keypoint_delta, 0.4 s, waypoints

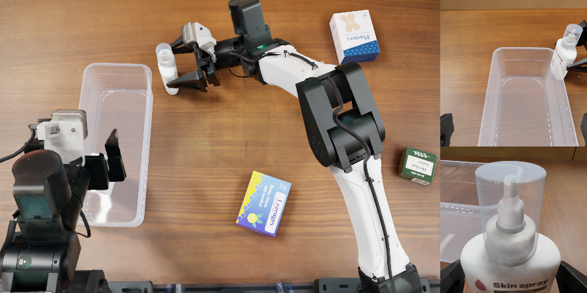R -89 837 443, -97 21 -15, -15 0 99, 69. L -210 702 247, 0 50 86, 100 0 0, 95. Camera 904, 1 95 31, 100 -1 0

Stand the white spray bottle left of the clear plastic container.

R500501500498501516503502483 L500500500505500500496500500
